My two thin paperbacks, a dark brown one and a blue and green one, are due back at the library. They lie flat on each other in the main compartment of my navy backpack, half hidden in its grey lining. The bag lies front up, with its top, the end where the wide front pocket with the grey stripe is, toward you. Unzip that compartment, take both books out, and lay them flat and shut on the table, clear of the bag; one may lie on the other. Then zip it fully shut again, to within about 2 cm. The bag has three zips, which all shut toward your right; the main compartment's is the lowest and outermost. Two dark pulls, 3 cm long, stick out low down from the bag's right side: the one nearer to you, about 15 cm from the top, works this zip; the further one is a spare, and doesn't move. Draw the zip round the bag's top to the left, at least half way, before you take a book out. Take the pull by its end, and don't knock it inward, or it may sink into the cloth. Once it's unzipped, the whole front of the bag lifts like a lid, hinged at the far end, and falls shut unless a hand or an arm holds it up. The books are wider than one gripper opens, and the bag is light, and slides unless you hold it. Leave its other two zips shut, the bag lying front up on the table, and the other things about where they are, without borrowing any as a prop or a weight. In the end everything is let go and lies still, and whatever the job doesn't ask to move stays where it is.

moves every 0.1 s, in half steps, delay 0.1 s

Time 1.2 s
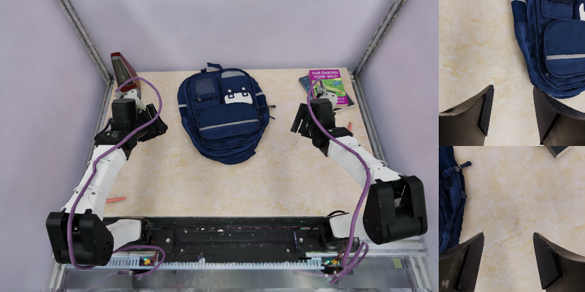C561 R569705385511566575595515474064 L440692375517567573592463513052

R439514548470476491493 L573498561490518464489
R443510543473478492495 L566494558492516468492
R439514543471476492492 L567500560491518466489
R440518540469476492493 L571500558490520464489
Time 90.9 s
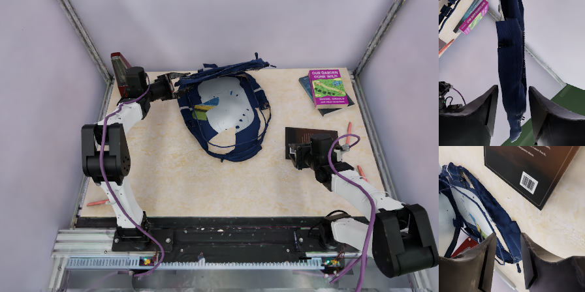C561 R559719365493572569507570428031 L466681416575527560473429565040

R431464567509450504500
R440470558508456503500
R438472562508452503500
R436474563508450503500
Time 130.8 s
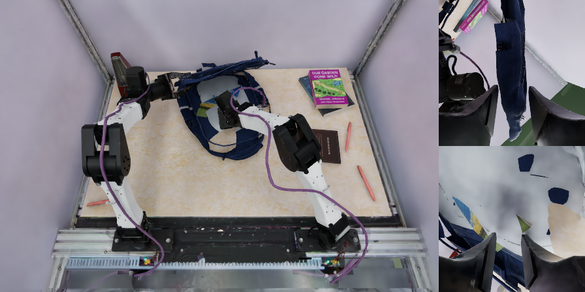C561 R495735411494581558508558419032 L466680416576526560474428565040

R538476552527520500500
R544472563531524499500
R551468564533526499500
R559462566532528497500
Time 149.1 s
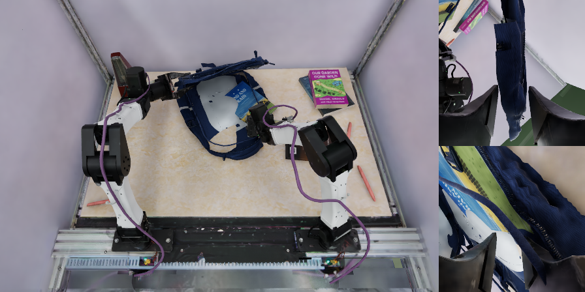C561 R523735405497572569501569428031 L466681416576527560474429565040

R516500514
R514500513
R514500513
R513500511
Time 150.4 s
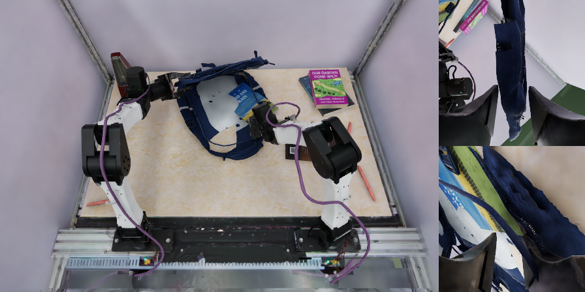C561 R526735402497576565509565425031 L466681416576527560474429565040

R526408541518452513500
R528404553524446517500
R526412559529442517500
R523420562532438517500
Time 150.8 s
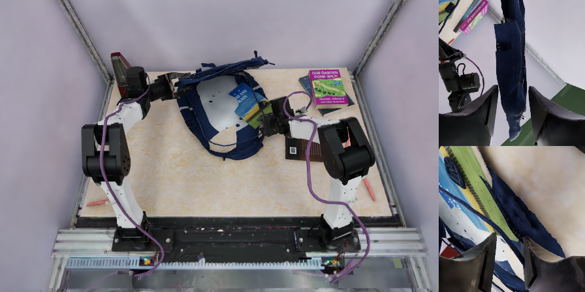C561 R537732402486579559523561424031 L466681416576527560474429565040

R524418571536436517505
R525416582541436517505
R526428584541434517505
R525444573537436515500
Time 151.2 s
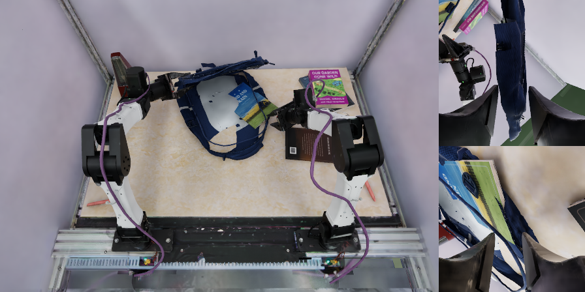C561 R545729406470577556535564431035 L466681416576527560474429565040

R508450559533448512500
R504454555533452512500
R501456554536456513500
R500458561536458513500
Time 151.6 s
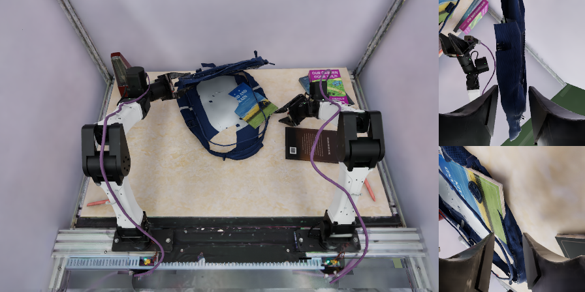C561 R553729411454573550548568445036 L466681416576527560474429565040

R498460557533470512500
R503460557533474512500
R497458556533476512500
R497460560533478512500
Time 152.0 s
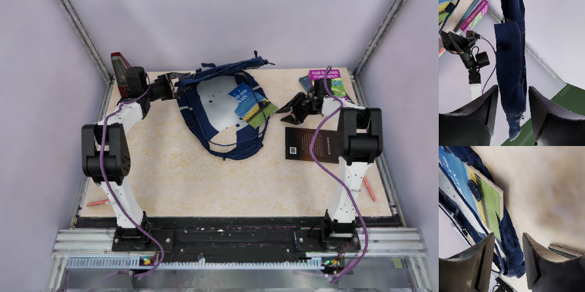C561 R555730412445570545553571454036 L466681416576527560474429565040

R497462558532478510500
R501462558532480510500
R504462559532480510500
R502462555531484511500
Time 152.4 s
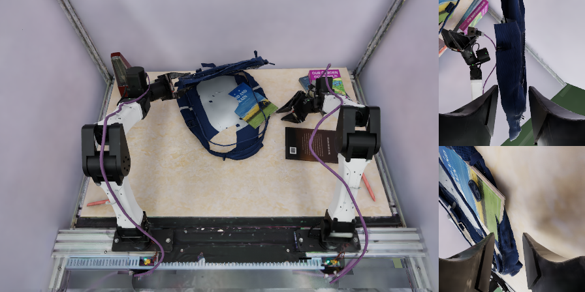C561 R555732414440568542555573461036 L466681416576527560474429565040

R497460551528488510500
R493458547527492508500
R489456548527494508500
R490454550527496508500
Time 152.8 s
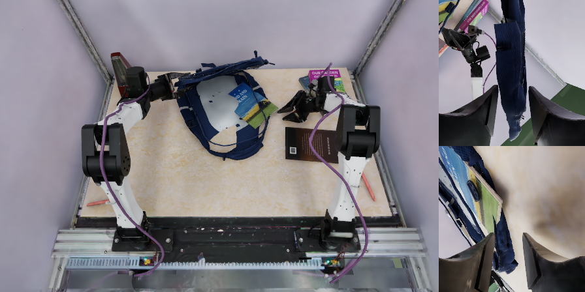C561 R556732415437567540556574463036 L466681416576527560474429565040

R491454552527496508500
R492458549526496507500
R494470539522498504500
R497484529517500502500
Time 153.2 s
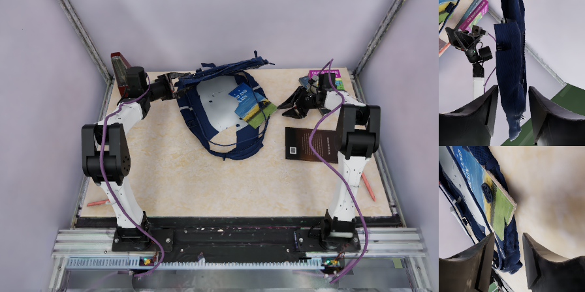C561 R555728418435563543555578469036 L466681416576527560474429565040

R500494518510502502500
R502498512507502501500
R501500506
hold
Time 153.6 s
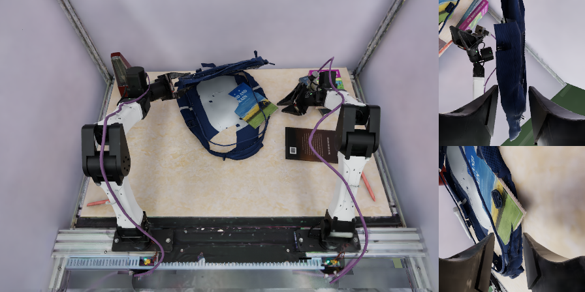C561 R555726421434559547554580474036 L466681416576527560474429565040

R501504497
R502506495
R502506495
R499506494
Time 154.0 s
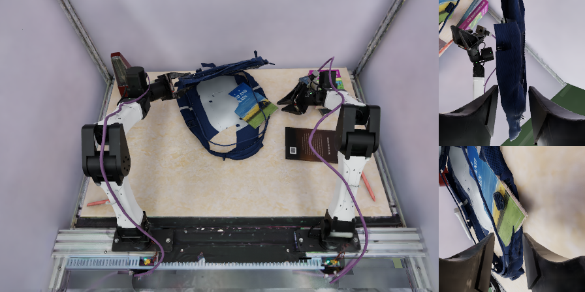C561 R555726422434558547554581475036 L466681416576527560474429565040

R499506494
R499506494
R502506495
R501504497
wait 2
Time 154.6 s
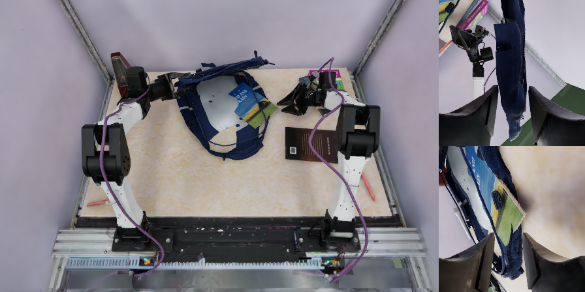C561 R555726422434559547553581474036 L466681416576527560474429565040

hold
R498512496498504501500
R495524496496506502500
R494524497498508501500
R496518505502508499500
R497514511504506500500
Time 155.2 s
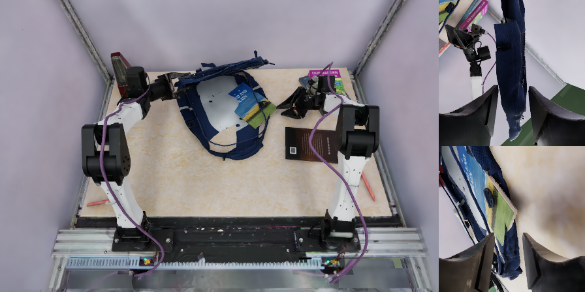C561 R555730419434560546552580470036 L466681416576527560474429565040

R495512512506504499500
R495510512506502499500
R496516509
R495518507
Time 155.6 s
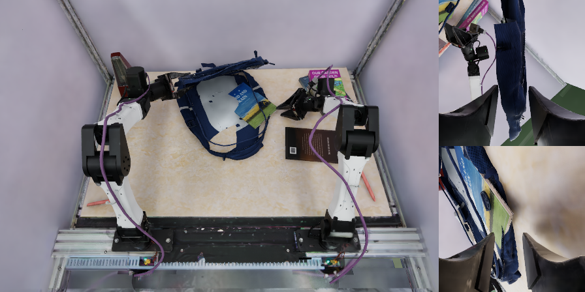C561 R555732420435559548551581470036 L466681416576527560474429565040

R495522507
R494518505
R495512507
R496506505
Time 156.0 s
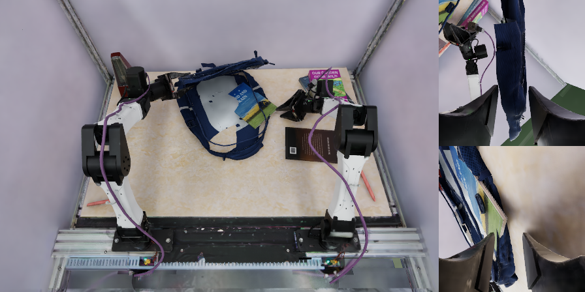C561 R555734420435559548551581470036 L466681416576527560474429565040

R494502505
R496502505
R496502505
R496502505
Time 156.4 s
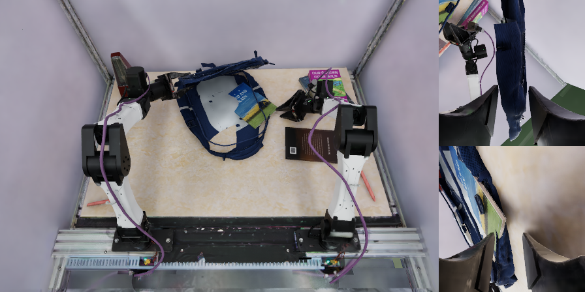C561 R555734420435558549551581470036 L466681416576527560474429565040

R495502503
R496502502
hold
hold
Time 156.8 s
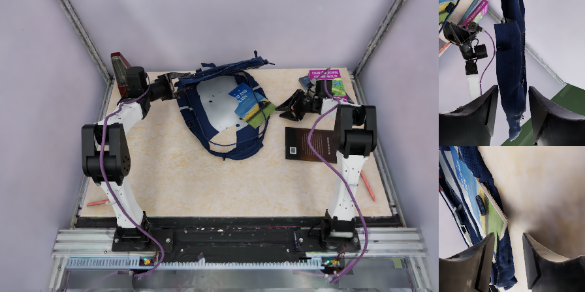C561 R554734421435558549551581471036 L466681416576527560474429565040

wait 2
R496502505
R490502507498502501500
R489500508
R486500512499502503500
R485500515
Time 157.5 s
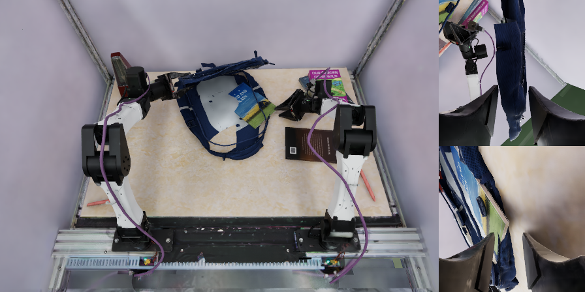C561 R554734421435558550550581471036 L466681416576527560474429565040

R485498515499502503500
R483498515
R483498515496502502500
R486498516
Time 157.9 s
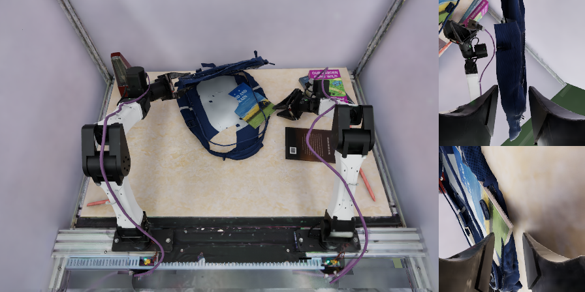C561 R552734422435557550549582470036 L466681416576527560474429565040

R486498516496504502500
R485498515
R487498514
R486498516496504502500
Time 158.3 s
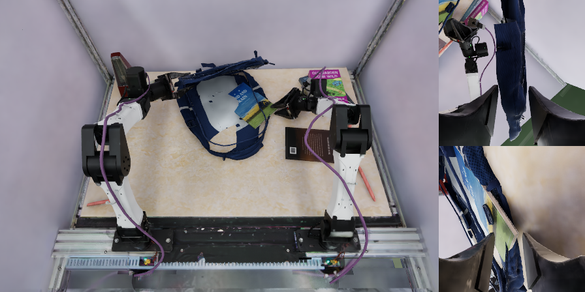C561 R550735424434557550547582468036 L466681416576527560474429565040

R485498519
R486498516
R486498516496504500500
R486496516
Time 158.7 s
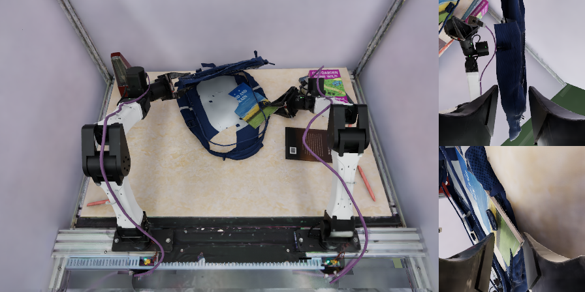C561 R548735426434557550546582467036 L466681416576527560474429565040

R486496516
R489496513
R490496507
R493498504
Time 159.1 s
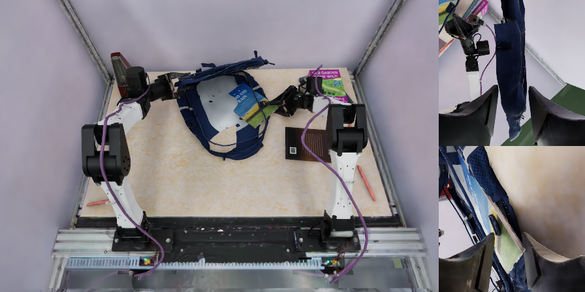C561 R547735427435557550545582465036 L466681416576527560474429565040

R493498504
R493496504
R493496504
R495498503
R496498502
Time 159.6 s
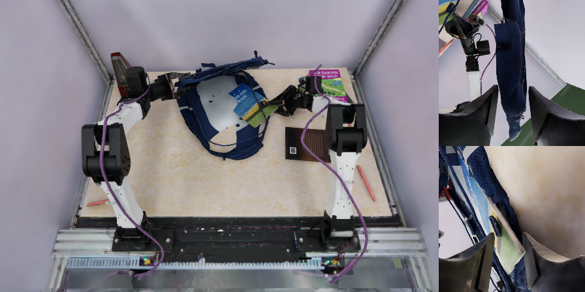C561 R546735428435557550545582465036 L466681416576527560474429565040

hold
hold
hold
R498488501498502505500
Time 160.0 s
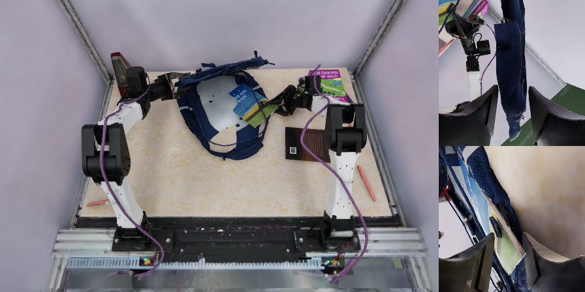C561 R546735428436558550546581464036 L466681416576527560474429565040

R497480504497504506500
R497472504497504508500
R497464504500504509500
R498454505503502510500
R499446507505502509500
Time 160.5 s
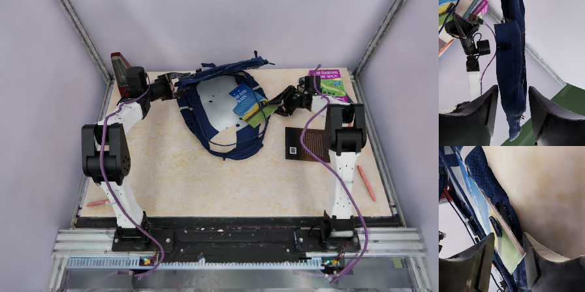C561 R545735427435558549544581461036 L466681416576527560474429565040

R489442506512500514500
R482438505517500520500
R482436505519498519500
R477434503523498522500
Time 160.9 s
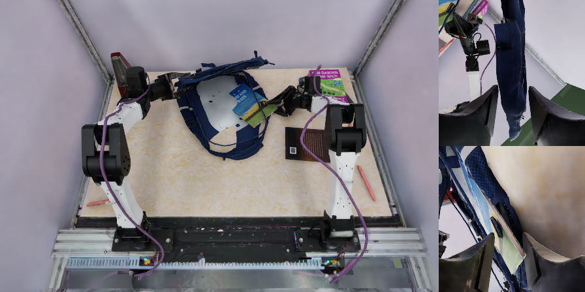C561 R545735427435557550541582460036 L466681416576527560474429565040

R476430501525498521500
R470428500526496525500
R468428499525494523500
R465426498524492524500
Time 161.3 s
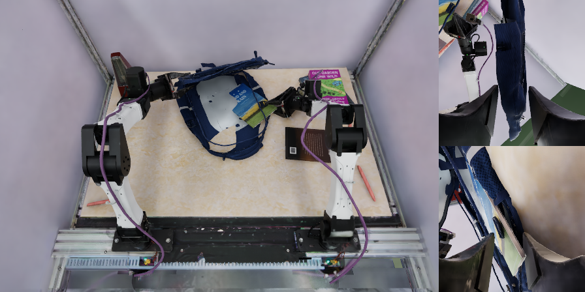C561 R545735428434551554536586462036 L466681416575527560474429565040

R461424495525490526500
R463426494524490524489
R462426493523488522489
R464428492522486520482
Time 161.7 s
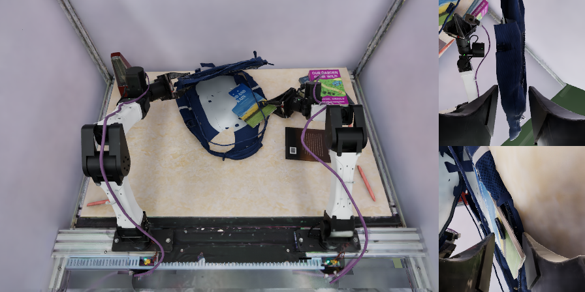C561 R544734428433547558531588465031 L466681416575527560473429565040

R464428492522484520489
R476440492520488517484
R491450496518492513490
R498456496517496511483
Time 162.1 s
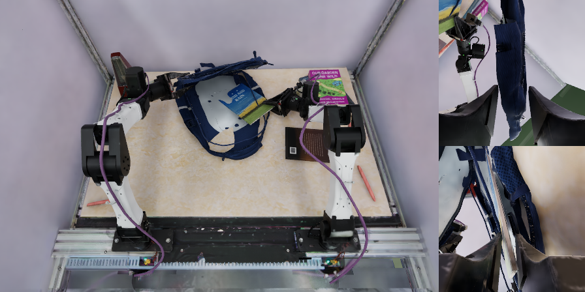C561 R540730428428539557526592470016 L465681416575527560473429565040

R498466496516496510485
R499476494512498505488
R498486492510498502491
R499494489506498499492
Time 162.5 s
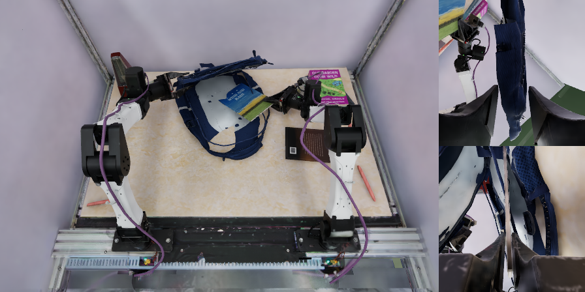C561 R539726429425532558521595475008 L465681417575527560473430566040

R499496489505498497493
R500496491504500498493
R500496491
R501496493
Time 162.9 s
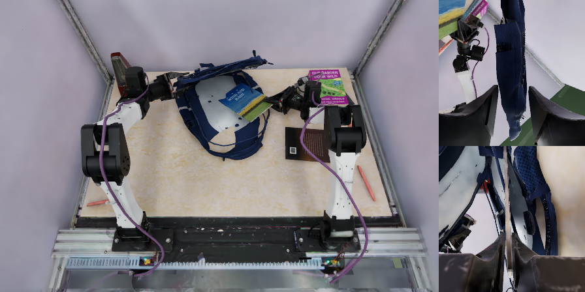C561 R539726429425530559521595478008 L465681417575527560473430566040

R500496496
R501498497
hold
hold
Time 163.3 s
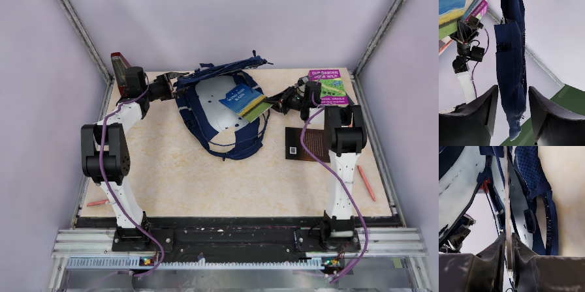C561 R539725428425530559521595478008 L465681417575527560473430566040

hold
hold
hold
hold
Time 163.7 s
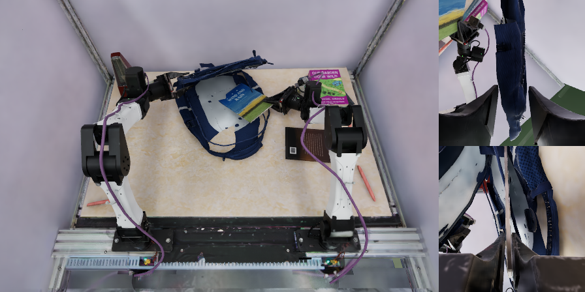C561 R539725428425531559522595478008 L465681417575527560473430566040

R508484494503500505493
R515468490507500510493
R527454479509500513493
R538442478514500518493
R556432473516502519493
R568422471519502519493
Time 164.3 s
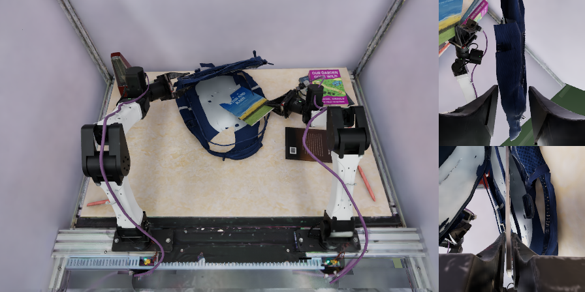C561 R541725423424530558519595477007 L466681416575527560473429565040

R579418466522508516493
R580412463525512514493
R558412477526510511493 L496500502
R552412478528512510493
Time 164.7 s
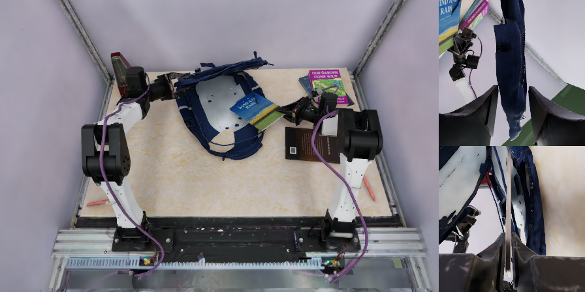C561 R551723414426528561515595474007 L466681416575527560474429565040

R550418479525514509493 L496500502
R551426471523514509493 L496500502
R541432488522512507493
R542432498523512506493
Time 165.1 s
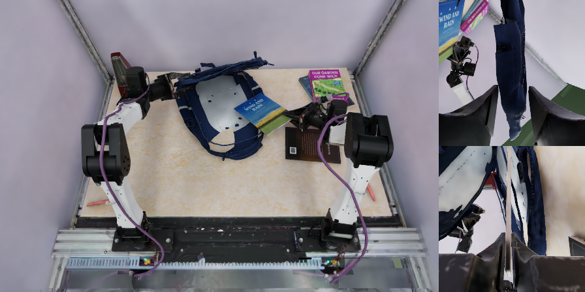C561 R557720407430526566512596475007 L466681416575527560474429565040

R537436501521512505493
R537440497519512506493
R534440500519512506493
R534442505521512505493
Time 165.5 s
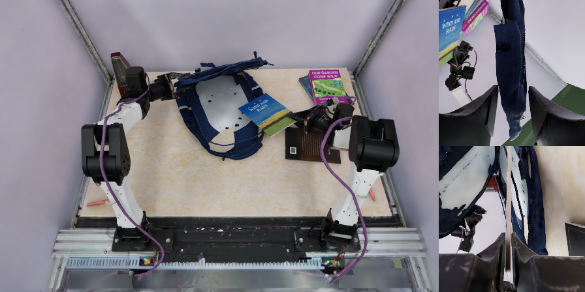C561 R560718403432525569512596476007 L466681416575527560474429565040

R533444507521510505493
R531446508518510504493
R531444508518510504493
R529444508518510504493
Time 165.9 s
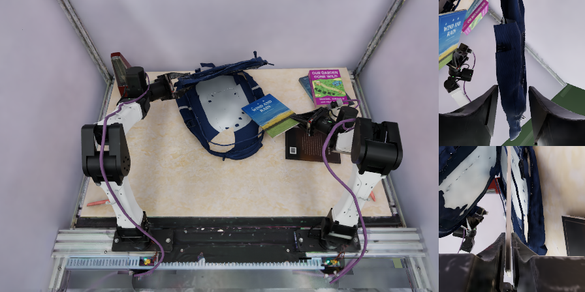C561 R563717401434525571511597476007 L466681416575527560474429565040

R526448511518510504493
R522452516518508504493
R519454519518506504493
R517452520518506504493
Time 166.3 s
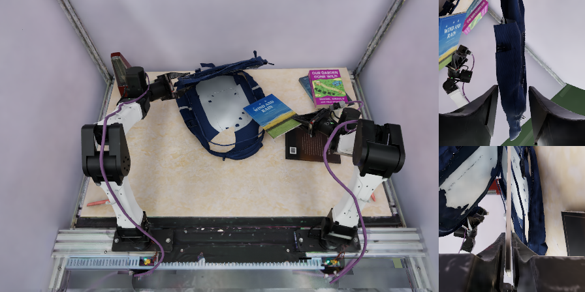C561 R564716400435525572511597477007 L466681416575527560473429565040

R517452520518506504493
R517452520518506504493
R517456520518506504493
R513460516515504503493
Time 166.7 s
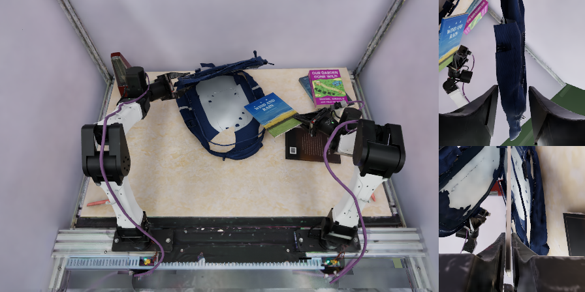C561 R565715400436523573509597478007 L466681416575527560473429565040

R506468512514502502493
R501476511511500499493
R499484507508498498493
R498492505
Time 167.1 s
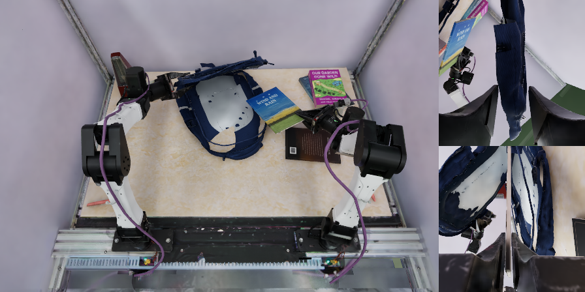C561 R567711402437518576507598482007 L466681416575527560473429565040

R500496504
hold
hold
R497502499
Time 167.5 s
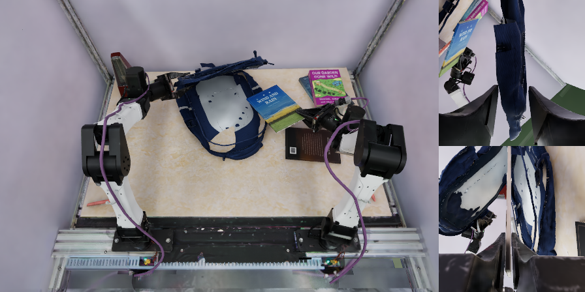C561 R567710403437517576508598484007 L466681416575527560473429565040

R498504496
R499504498
R499504498
R499506498
R499506498
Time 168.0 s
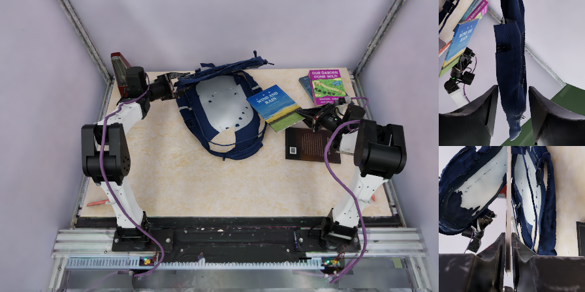C561 R567710403437517576508598484007 L466681416575527560473429565040

R500506500
R499504498
R499504498
R502504499
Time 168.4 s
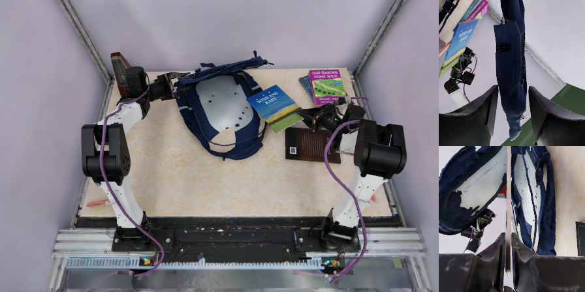C561 R567710403437517575508598485007 L466681416575527560473429565040

hold
hold
hold
hold
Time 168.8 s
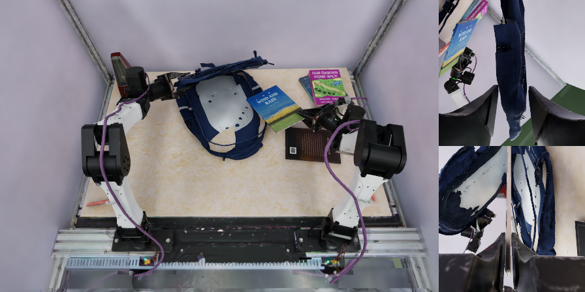C561 R567710403437518575508598484007 L466681416575527560473429565040

R517500476497512499493
R532498449496522497493
R544498429495530498493
R555494424495536496493
R560494428497536495493
R556498430497536495493
